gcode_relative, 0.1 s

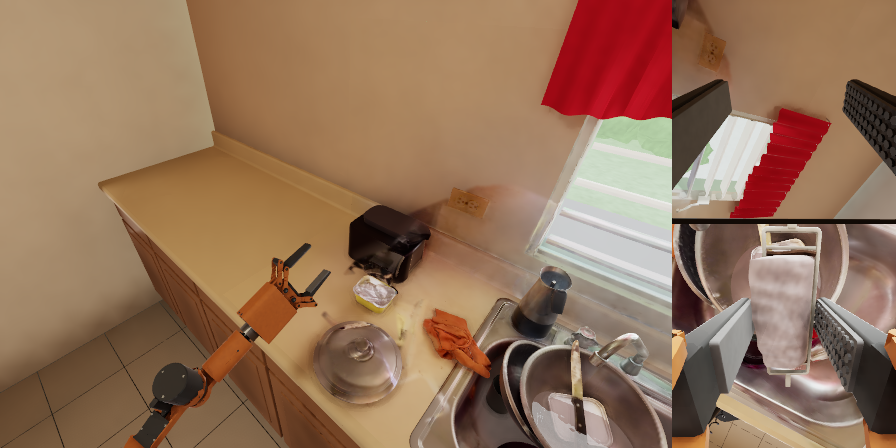R 282 -586 239, 27 10 -96, -30 -94 -18, 40. L 562 36 300, 72 -63 29, 8 49 87, 71. Base. Camera 49 -1 761, 81 0 -59, 0 -100 0

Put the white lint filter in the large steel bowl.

T1 G91 G1 X17.5 Y-1.1 Z-32.5 A0.3 B2.0 C-0.6 S35.5
T2 G91 G1 X0.0 Y0.0 Z0.0 A0.0 B0.0 C0.0 S72.6
